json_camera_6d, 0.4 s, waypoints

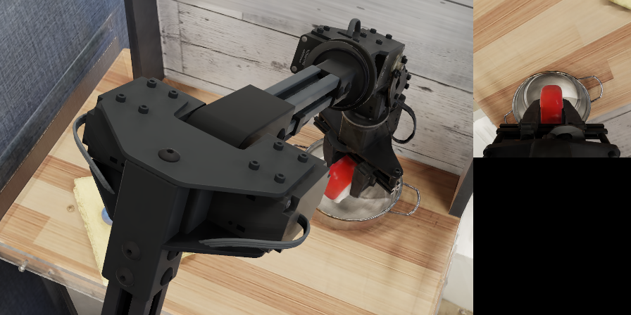R 105 13 679, 1 57 82, -62 -64 45, 25. Camera 601, 0 -57 -82
{"arm": {"position": [0.105, 0.013, 0.679], "rotation": [-0.782, 0.514, -0.352, -0.623, -0.638, 0.452], "gripper": 0.025}}

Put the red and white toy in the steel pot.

{"arm": {"position": [0.105, 0.022, 0.690], "rotation": [-0.785, 0.497, -0.370, -0.619, -0.640, 0.454], "gripper": 0.019}}
